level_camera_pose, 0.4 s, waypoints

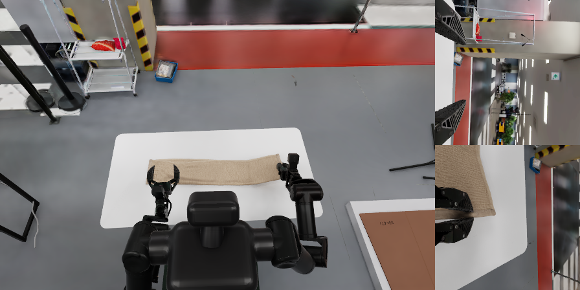R 388 1281 706, 1 65 76, 100 1 -2, 9. L -243 1147 639, -6 -7 100, 100 -4 5, 95. Camera 1374, 2 84 54, 100 -2 0
R597820426501565576600501498009 L439787410494493600600496505095

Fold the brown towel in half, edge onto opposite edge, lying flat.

R606786428502562579600500497000
